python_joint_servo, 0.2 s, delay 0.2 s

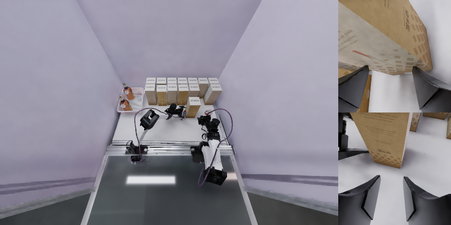R joints -13 31 25 -14 -25 -7, 257 -292 179, 92 22 -31, 23 -97 -2, 40. L joints -44 133 83 33 34 47, 390 -179 81, 18 -96 -23, -81 -1 -59, 75. Camera -165 11 956, 53 -1 -85, 0 -100 1
right.servo_j([-0.221, 0.543, 0.441, -0.250, -0.429, -0.130])
right.gripper.move(0.040)
left.servo_j([-0.771, 2.319, 1.453, 0.582, 0.598, 0.812])
left.gripper.move(0.075)

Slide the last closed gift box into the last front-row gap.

right.servo_j([-0.340, 0.715, 0.276, 0.079, -0.398, -0.138])
right.gripper.move(0.053)
left.servo_j([-0.892, 2.525, 1.840, 0.404, 0.526, 0.760])
